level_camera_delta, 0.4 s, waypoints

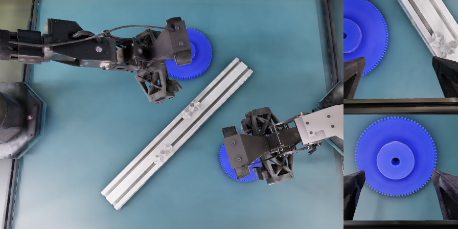R 163 696 77, -24 97 -7, -26 0 97, 72. L -10 655 257, 54 83 14, 23 1 -97, 71. Camera 787, -3 97 23, 100 3 0

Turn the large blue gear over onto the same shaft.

R500500500500500500501 L524535596500486497502
